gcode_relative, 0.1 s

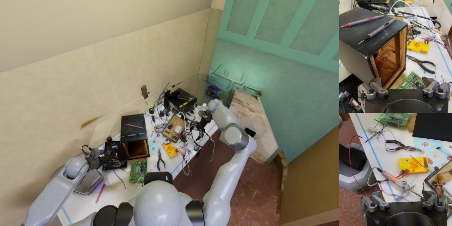R 543 -239 214, -17 44 -88, 94 35 0, 89. L 381 256 240, 53 -52 -67, -70 -71 0, 89. Camera -116 -17 1161, 69 -4 -72, -4 -100 2

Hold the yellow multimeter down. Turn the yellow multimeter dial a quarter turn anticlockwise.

M2
